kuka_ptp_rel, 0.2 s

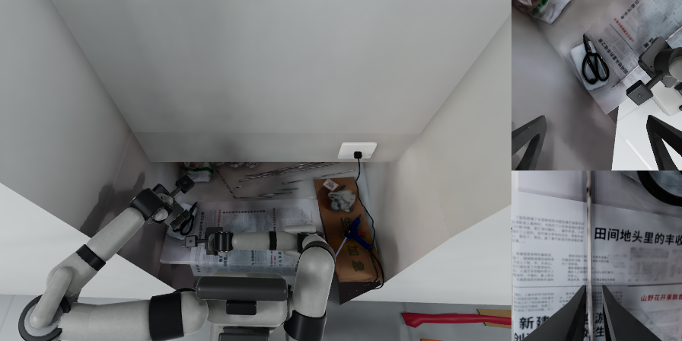R joints -30 6 -85 -110 5 76 -11, 255 174 40, 18 34 -92, 97 9 22, 14. L joints -103 93 -81 -138 74 71 -13, 277 253 344, 31 0 -95, -63 -75 -21, 89. Camera -90 -43 1241, 50 3 -87, 3 -100 -2

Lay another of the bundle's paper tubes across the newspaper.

R: PTP_REL {A1 -7.06, A2 3.93, A3 2.01, A4 2.30, A5 -0.42, A6 -8.58, A7 -7.22}
R: GRIP(13.3)
